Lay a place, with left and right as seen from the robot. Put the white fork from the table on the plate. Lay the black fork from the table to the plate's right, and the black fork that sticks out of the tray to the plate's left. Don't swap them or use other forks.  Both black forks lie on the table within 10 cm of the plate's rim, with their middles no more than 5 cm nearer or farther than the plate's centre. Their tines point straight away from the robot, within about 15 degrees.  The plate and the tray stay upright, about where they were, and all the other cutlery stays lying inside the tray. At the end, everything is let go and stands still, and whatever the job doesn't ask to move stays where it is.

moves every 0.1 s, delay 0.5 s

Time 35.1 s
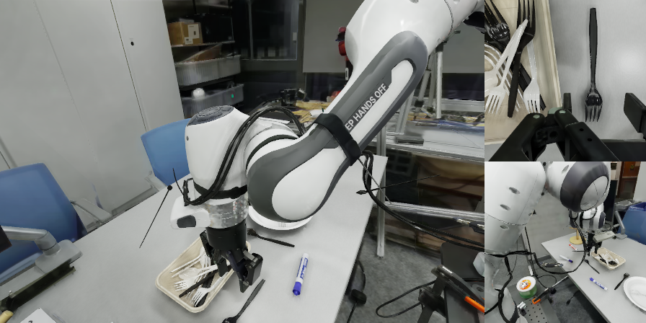C527 R487612333501600500577499436057e589485332

R502499499
R501500500
hold
hold
R499501499
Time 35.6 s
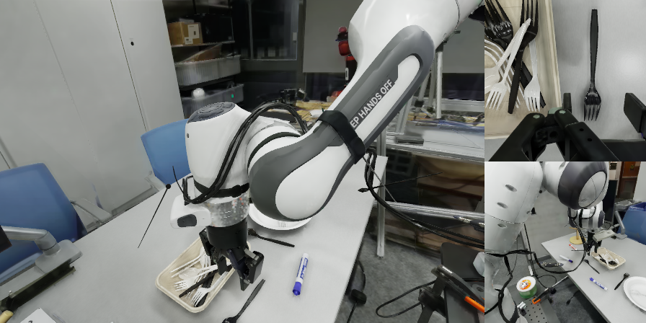C527 R488610333501600502579501439057e590484331

R498501498
R498501498
R498501498
R499501498
R499502499
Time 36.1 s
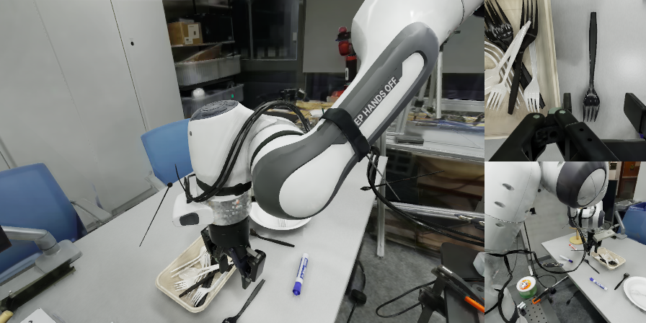C527 R488610333500600502579501439057e591483331

R495506491500500503495
R492511483502500505495
R489520470506500508500
R488529461510500510500
R489539470510500509500
R492545482508501506500
R493543498505501503500
R492541508504502502500
R491535511503502502500
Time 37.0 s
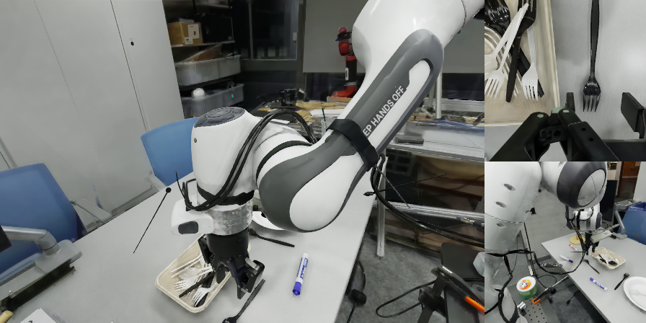C527 R486612327494600502579506440052e589484330

R489531510503502502500
R491523507503501501500
R492517505503501501500
R492511504503501501500
R492507505504501501500
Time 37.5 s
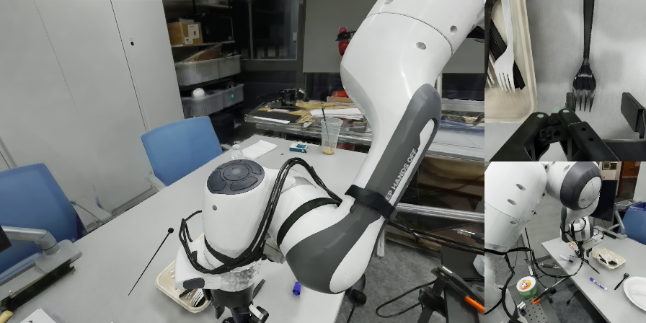C527 R485626320489599507579514441052e582488328

R493505505504501501500
R493504505504501501500
R494504505504501501460
R494504506504501501460
R495504504503501501460
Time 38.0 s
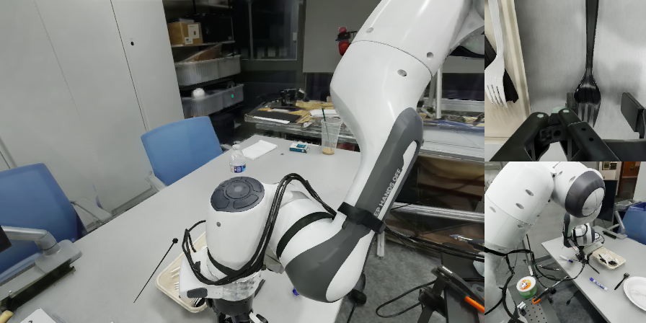C527 R484633321488599507579513440052e579493329

R496503502502500501462
R498502501501500500473
R500502501500500500476
R501502501499500500476
R502502501499500500476
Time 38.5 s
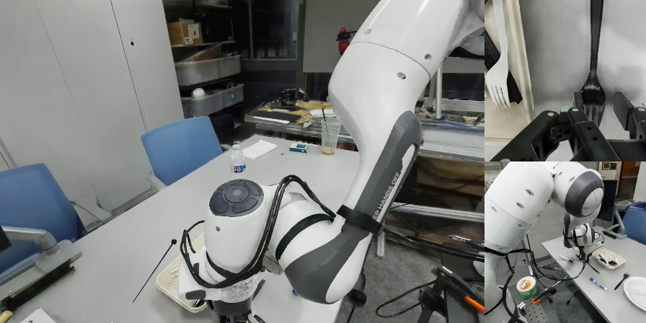C527 R483633322488599509579515440032e578493329

R502502500
R502502500
R502502500
R502502500
R502502500
R502502500
R502502500
R502502500
R502502499
R502502499
R502502499
R504493498
R505484497
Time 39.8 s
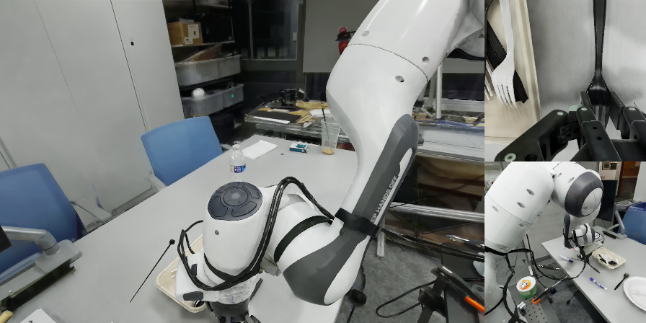C527 R482633322487599510578517440024e578493328

R508461495500504499490
R511439493499508498490
R519426512500513497490
R530423534501517496490
R540439557502519495490
R546458571501520495490
R546476576500521495490
R543486575499521495490
R539490574498521495490
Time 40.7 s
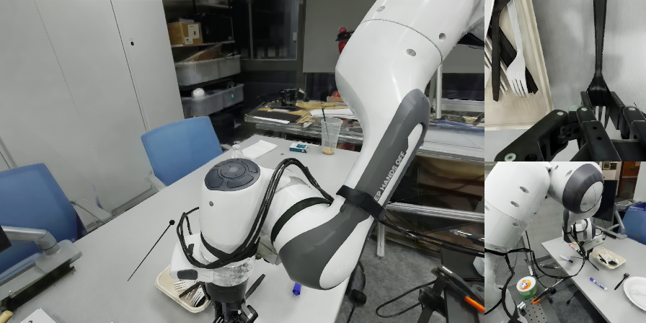C527 R482623323486599507571515432024e583489329

R534491574498521495490
R529489575498521496490e509499506
R525490575497521497490e506504508
R523491574497520497490
R522492574496520498490
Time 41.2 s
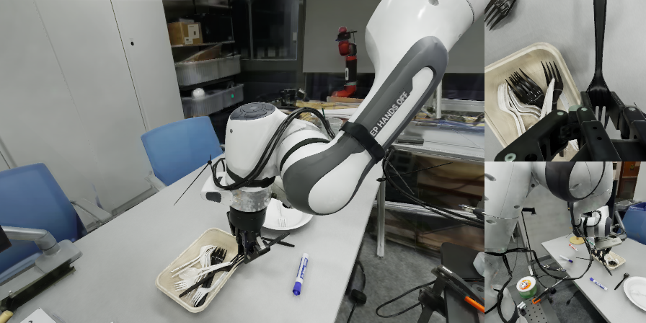C527 R495613353491599510550513414024e595481331

R521493574496520498490
R520494575495521499490
R519494576495521499490
R517494576494521499490
R515495576494521500490
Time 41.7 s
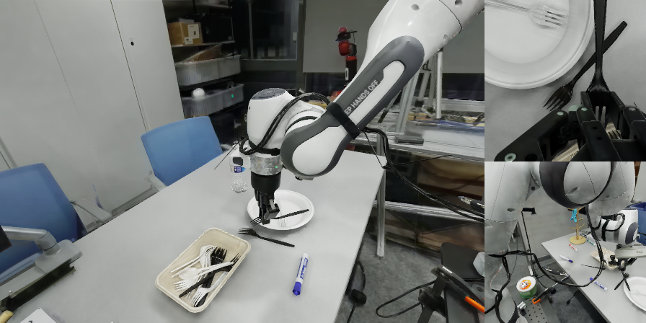C527 R508613384497599510523510403024e600483337

R514495576494522501490
R512498576494522501490
R512501576495522501490
R507506568495521502490
R503511560495519502490
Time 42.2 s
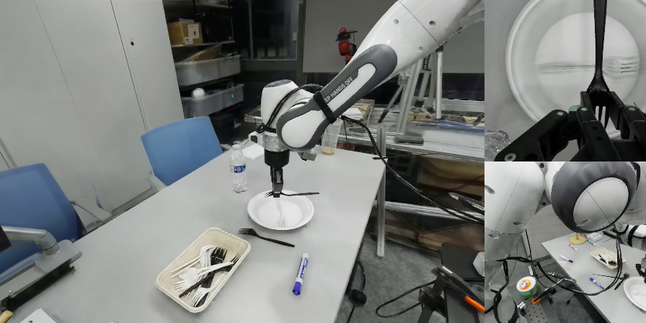C527 R521614415500600508495508400024e603491346

R496512542495515502490
R490510529496511502490
R484502514497507502490
R481494504498504501490
R482487498
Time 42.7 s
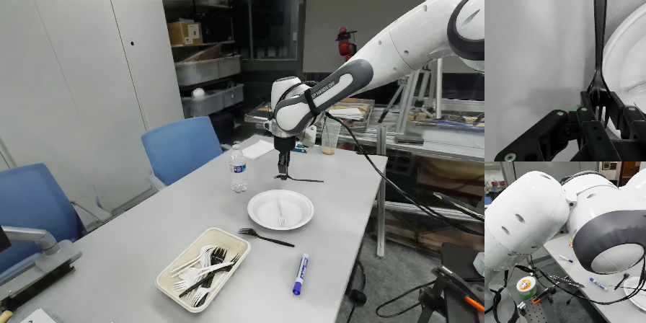C527 R532617445501600504468504405024e602507355

R484483495
R486482494
R488483493
R491486494
R495491495
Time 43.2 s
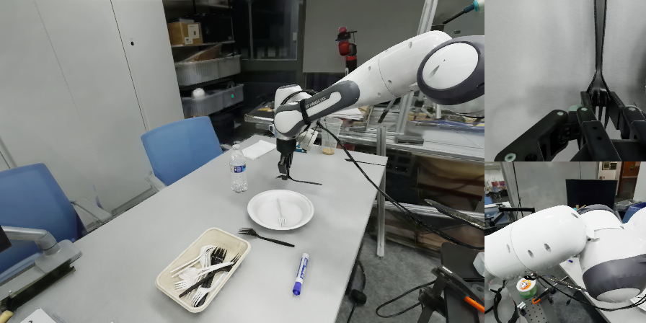C527 R535624456500600502458502409024e600523359

R499496497
R502499498
R503500499
R503499499
R502499499
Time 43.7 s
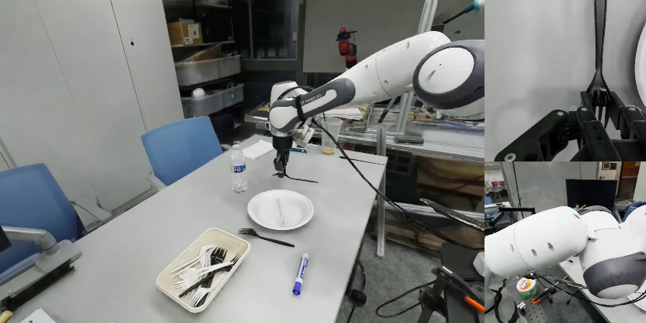C527 R531621455500600501457501410024e598525358

R501499498
R501499498
R501499498
R501500498
R501500498
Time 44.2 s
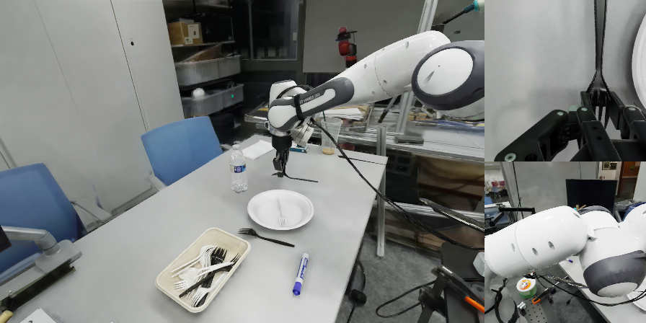C527 R531620455500600501457501410024e597525358

R501500498
hold
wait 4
R498501501
R496511505
R493520510
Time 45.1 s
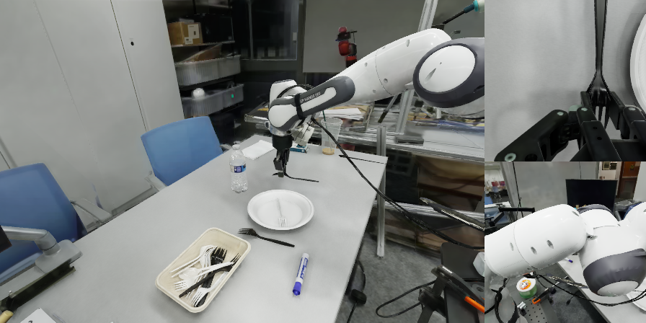C527 R531620454501600500457501410024e597524358

R493531509
R494539507
R496537502
R499530500
R498517504
R499509505503499500490
R499505507
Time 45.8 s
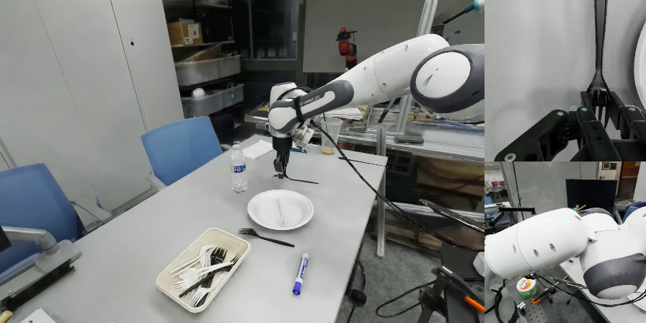C527 R531624455500600500456500410024e597526358

R500504507
R500504507502499500519
R500504507502499500519
R500504506502499500519
R500504505502499500511
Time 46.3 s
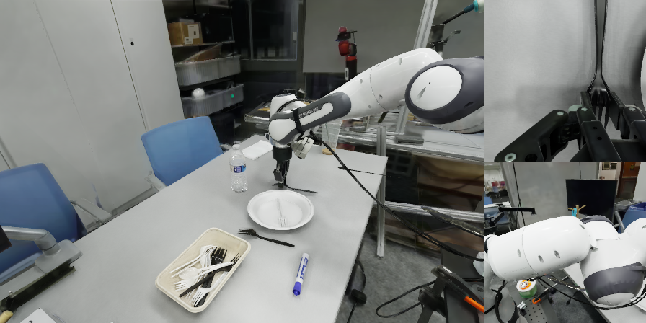C527 R531631453500600498456498410024e596531359

R499504504
R499503503
R499501502
R499500502
R499499501
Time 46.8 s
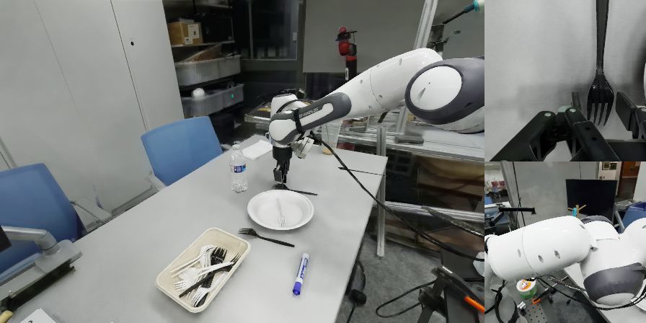C527 R531632454500600499456499410042e596531359

hold
hold
hold
hold
R501493500
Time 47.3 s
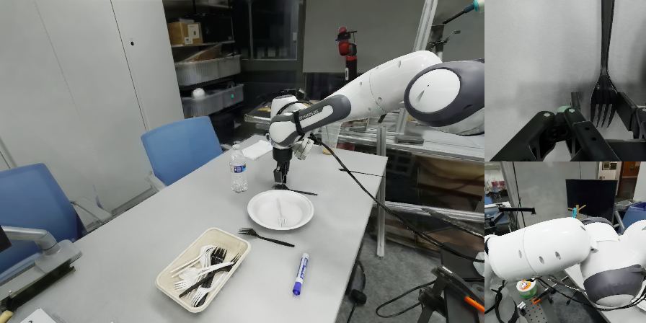C527 R531633454500600500457500410043e596532359

R501486500
R501468500
R501451498
R502441495
R503437491
R504449486496500499540
R504463483495500499540
R505480482495500499540
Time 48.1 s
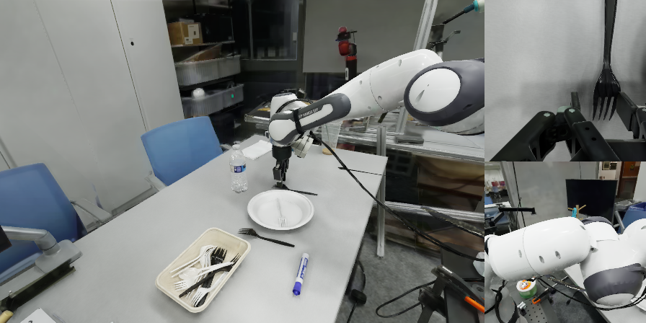C527 R530629456499600502457501410043e596531358

R505491483495500500532
R505496483495500500522
R505497484495501500512
R505496486495501501500
R505495486496501501500
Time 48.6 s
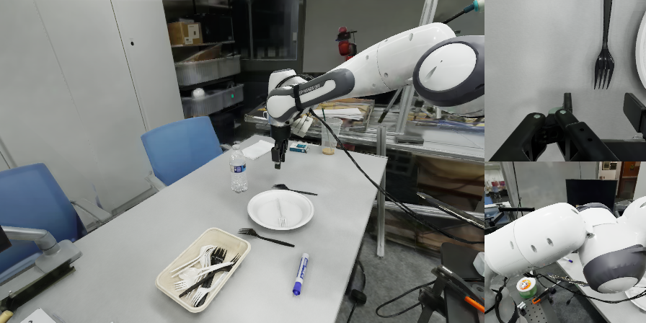C527 R530611459500600505457504410061e596523357

R504495486496501501500
R503498487496501500500
R501502488497500500500
R499505492
R498506495
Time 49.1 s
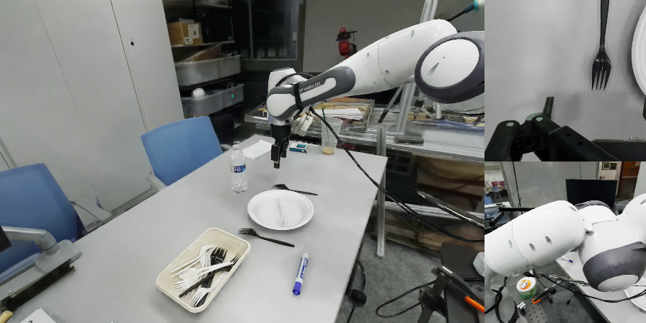C527 R530610458500600504458504409088e597521357

R499504500
R499502503
R499500504
R499500504
R498500504
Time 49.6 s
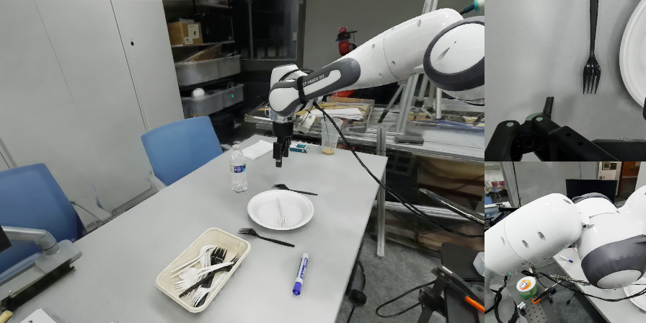C527 R531609454500600500458500409088e599517357

R498500504
R498500504
R498500504
R499500503
R499501503
R499501502
R499502501
R499502501
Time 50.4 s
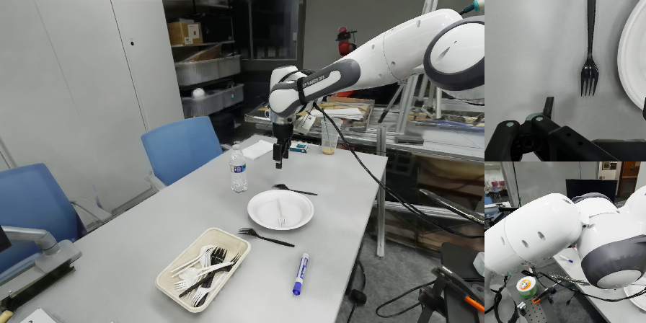C527 R531609454500600500457500409088e599517357

R499502501
R499502501
R499502501
hold
hold
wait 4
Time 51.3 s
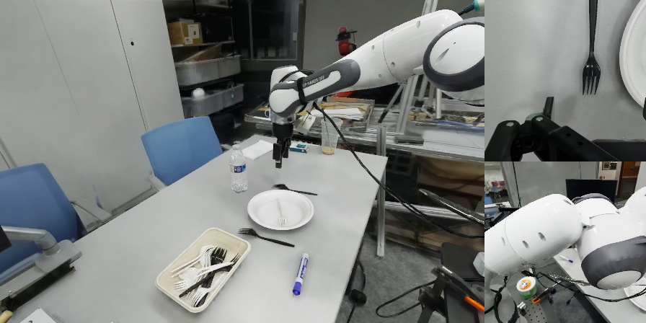C527 R531609454500600501457500410088e599517357

hold
hold
hold
hold
hold
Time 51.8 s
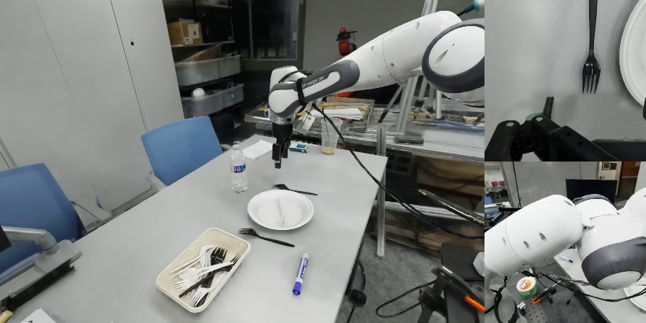C527 R530610454499600501457500410088e598518357

hold
hold
hold
hold
hold
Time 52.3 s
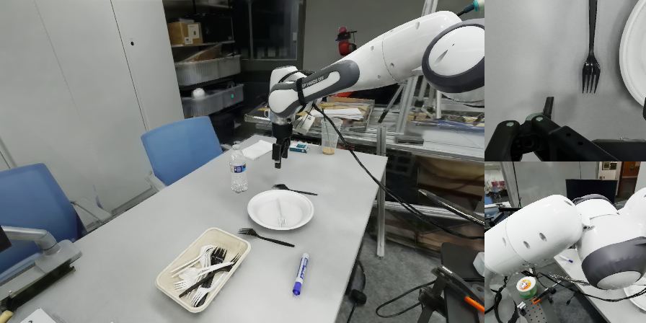C527 R530610454499600501457500410088e598518357

hold
hold
hold
hold
hold
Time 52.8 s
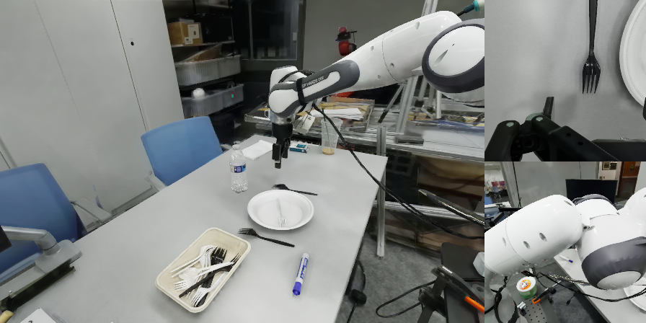C527 R531610455499600501457500410088e598518357

done
